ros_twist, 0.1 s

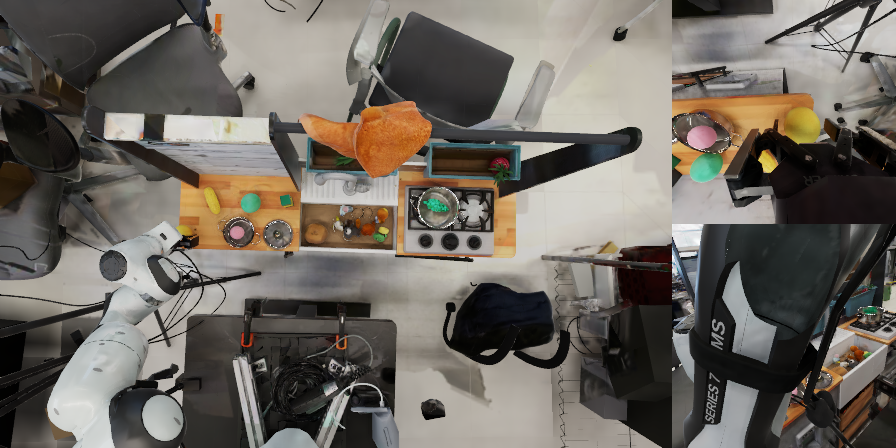R 543 424 28, 21 0 -98, -3 100 0, 81. Camera 567 -58 1123, 5 -1 -100, 9 -100 1

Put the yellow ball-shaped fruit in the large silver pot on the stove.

twist: {linear: {x: 0.007, y: 0.002, z: -0.009}, angular: {x: 0.00, y: 0.00, z: 0.00}}
gripper: {position: 0.077}
